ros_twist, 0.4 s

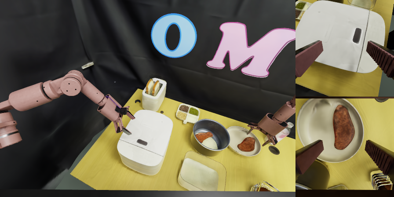R 466 -618 104, 0 0 -100, -82 -57 0, 80. L 442 75 263, -7 -57 -82, -99 12 1, 80. Base. Camera 60 -1 841, 70 0 -71, 1 -100 0

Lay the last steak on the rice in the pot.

right_twist: {linear: {x: 0.003, y: -0.006, z: -0.021}, angular: {x: 0.00, y: -0.01, z: 0.00}}
right_gripper: {position: 0.081}
left_twist: {linear: {x: 0.000, y: 0.000, z: 0.000}, angular: {x: 0.00, y: 0.00, z: 0.00}}
left_gripper: {position: 0.081}
cmd_vel: {linear: {x: 0.000, y: 0.000}, angular: {z: 0.000}}
